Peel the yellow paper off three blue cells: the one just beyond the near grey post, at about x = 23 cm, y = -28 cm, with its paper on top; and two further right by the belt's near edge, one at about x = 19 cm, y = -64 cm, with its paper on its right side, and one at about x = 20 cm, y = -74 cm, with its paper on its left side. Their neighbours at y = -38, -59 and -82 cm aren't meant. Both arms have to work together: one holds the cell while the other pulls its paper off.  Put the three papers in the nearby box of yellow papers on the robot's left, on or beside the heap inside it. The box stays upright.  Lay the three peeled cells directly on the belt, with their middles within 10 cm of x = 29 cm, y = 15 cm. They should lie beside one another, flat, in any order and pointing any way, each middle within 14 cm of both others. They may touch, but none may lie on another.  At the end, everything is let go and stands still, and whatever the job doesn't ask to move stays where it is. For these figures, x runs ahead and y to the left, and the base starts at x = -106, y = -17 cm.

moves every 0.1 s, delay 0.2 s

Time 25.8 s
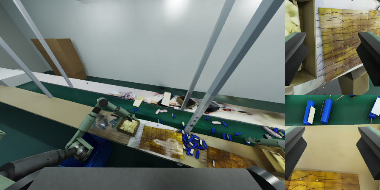C538 R713670321516587547595499469054e663615216 L479667366566575503573436476053e394637301 E500537

B521503506
B516502505
B511501503
B506501502
hold
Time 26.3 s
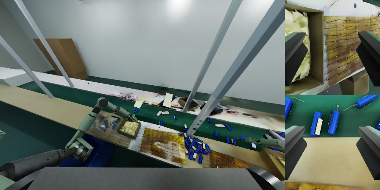C538 R712671325516587547595499470054e663617219 L478668368566575504573436476053e393638301 E500537

hold
hold
hold
E380538
E380538
E422516
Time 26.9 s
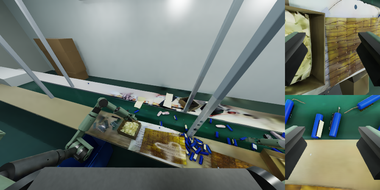C538 R718668322516587547595499469054e668614217 L484665367566575503573436476053e399635302 E495539

E479501
hold
hold
R499504502498501501500
R498507505496502501500
R494515512492503500500
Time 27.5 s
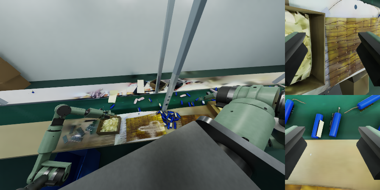C545 R661667395496587548600500508054e657611282 L428663344560575529577436506053e376633250 E476545

R490522517488505500500
R486529524483506500494
R485533529480507500494
R485529530481507500495
R486526527483506500500
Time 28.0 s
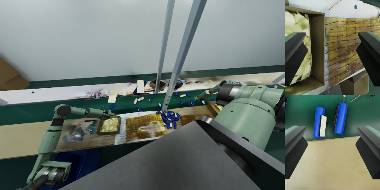C545 R656681404499597524600502497047e655611305 L428663344560575529577436506053e376633250 E476545

R488521522487505500500
R490516518490504500500
R494510511493502500500
R495505508496501500500
R498502504
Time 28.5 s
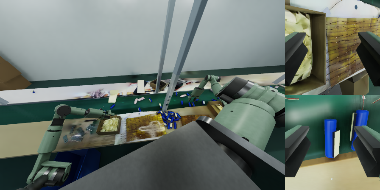C545 R651691414500600502599500489047e645610333 L428663344560575529577436507053e376633250 E476545

hold
hold
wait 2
R500505499500500500495
R500510499500500500495
R500518499501500500489
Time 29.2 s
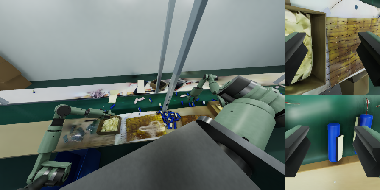C545 R651693414500600500599500488046e643609337 L428663344560575529577436506053e376633250 E476545

R500525498501499500493
R500524498500499500495
R500520499
R500514500
R500510500
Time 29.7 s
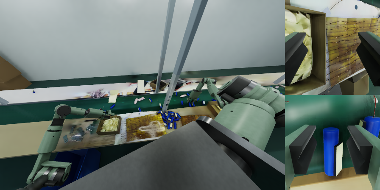C545 R652704413501600500599500489033e641611337 L428663344560575529577436506053e376633250 E476545

R500504500500500500467
R499501500500500500467
R500500500500500500478
R500500500500500500483
R499500500500500500483
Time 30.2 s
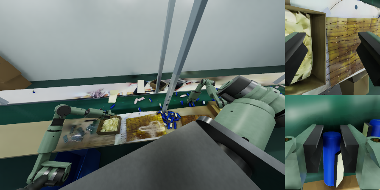C545 R652705414501600500599500489018e640612337 L428663344560575529577436506053e376633250 E476545

R500500500500500500483
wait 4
R500494500
R500488501
R500478499
R499469497
R497468491501500502490 Le491498499
R496471486502499503490 Le490498499
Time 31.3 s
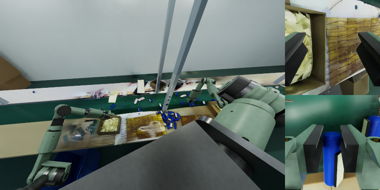C545 R650698413500600500599500489018e643611334 L428663344560575529577436506053e375633250 E476545

R491473470504497506490
R484472459505496508490
R478479447505495509490
R471483446506493511490
R465491444506493512490
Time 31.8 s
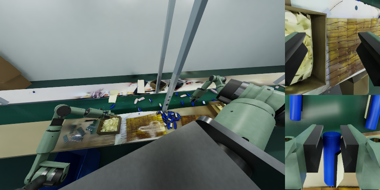C545 R643682398488599509599512496018e650613315 L428663344560575529577436507053e374633250 E476545

R461495447506492512490
R459497447506492511490 Le492498499
R458496449506492511490 Le492498499
R455497451507490511490
R453497455508489511490
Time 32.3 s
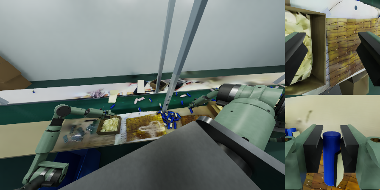C545 R621678371466593516594532514018e648619284 L428663344560575529577436507053e372632250 E476545

R450497461509487511490
R447497466511484510490
R443498473513482509490
R439499478515480509490
R437499483516478508490
